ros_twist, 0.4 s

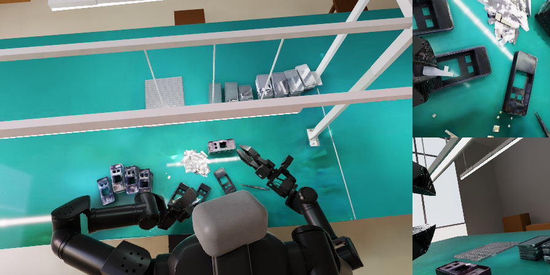R 443 -132 176, 72 69 9, -7 20 -98, 39. L 250 95 30, 31 -39 -87, -78 -62 0, 12. Camera 59 43 1290, 38 -2 -93, -9 -100 -1

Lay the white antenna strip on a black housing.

right_twist: {linear: {x: 0.000, y: 0.000, z: 0.000}, angular: {x: 0.00, y: 0.00, z: 0.00}}
right_gripper: {position: 0.040}
left_twist: {linear: {x: 0.000, y: 0.001, z: -0.011}, angular: {x: 0.00, y: 0.00, z: 0.00}}
left_gripper: {position: 0.027}
